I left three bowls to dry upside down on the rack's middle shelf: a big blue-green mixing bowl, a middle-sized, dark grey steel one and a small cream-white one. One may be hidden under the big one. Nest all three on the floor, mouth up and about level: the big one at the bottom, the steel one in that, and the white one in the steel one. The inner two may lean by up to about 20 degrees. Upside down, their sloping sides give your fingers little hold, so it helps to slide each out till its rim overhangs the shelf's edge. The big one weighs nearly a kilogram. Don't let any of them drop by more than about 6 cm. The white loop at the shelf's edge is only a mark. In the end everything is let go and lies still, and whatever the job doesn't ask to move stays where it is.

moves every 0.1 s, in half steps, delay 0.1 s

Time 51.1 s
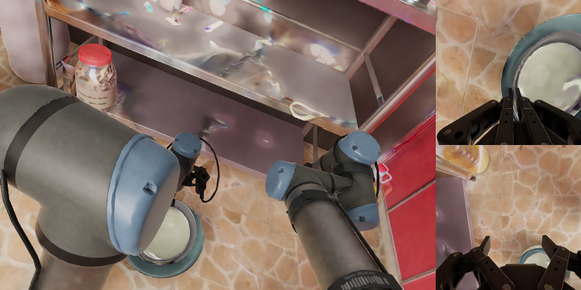C546 R607661360504599517479517404088 L523717375500600504506504400007

L500504498498500500493
L500504498
hold
hold
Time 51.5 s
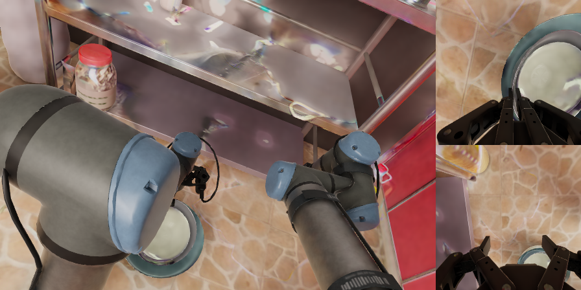C546 R607661360504599517479517404088 L523717375500600503506503400007

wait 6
L500504498
L499504496496500499493
L499510494487500498493
L499514492479500498493
L498520490473500497493
L500524488471500495493
L500528486469500495493
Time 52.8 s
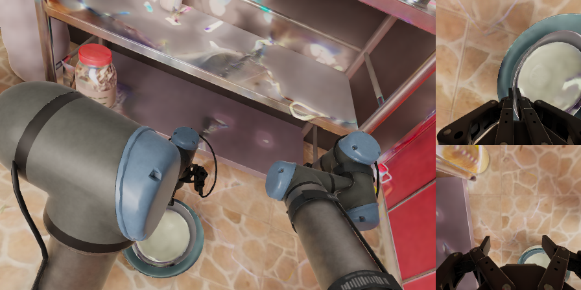C546 R607661360504599517479517404088 L522720373502599490506490401007

L500530486471500495493
L498528488475500496493
L500524490481500497493
L501516494487500498493
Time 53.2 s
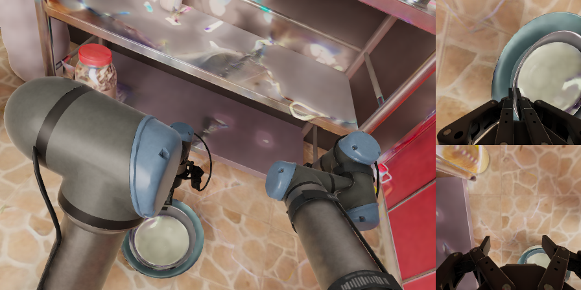C546 R607661360504599517479517404088 L522725371504596473506473404006

L501510496494500499493
L500504500
hold
hold
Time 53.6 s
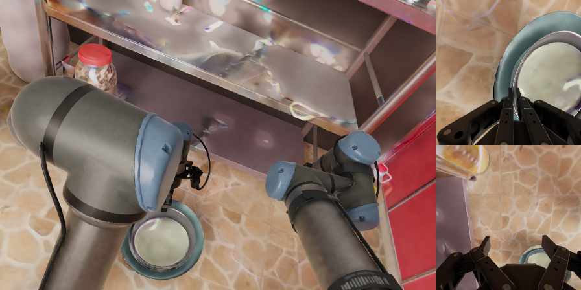C546 R607661360504599517479517404088 L522727370505595469505469405006

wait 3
L500498500500500500514
L498496500500500500505
L499484504506500501512
L499472508511500502500
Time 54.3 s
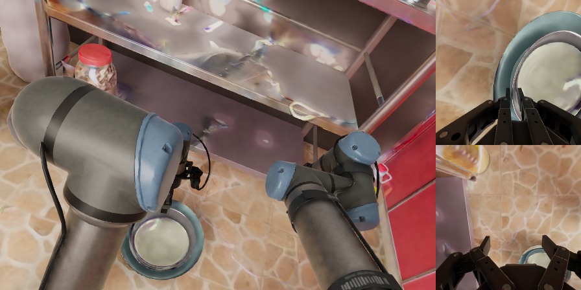C546 R607661360504599517479517404088 L522727370505595469505469405014

L500448512519500505507
L499434514523500506500
L494408513527504505513
L490394512529506503511
